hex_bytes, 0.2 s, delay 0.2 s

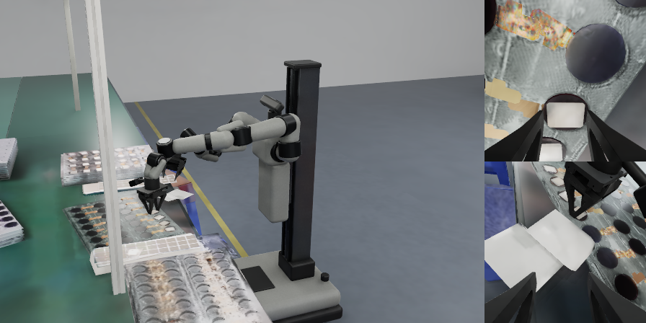R -294 754 1893, -7 45 -89, -95 -30 -8, 45. L -333 816 1709, -1 100 0, 61 1 80, 38. Base. Camera 835, 0 34 94, 100 0 0

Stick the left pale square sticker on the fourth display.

8008008008008008007F87E88197307DE7FE7ED44B800800800
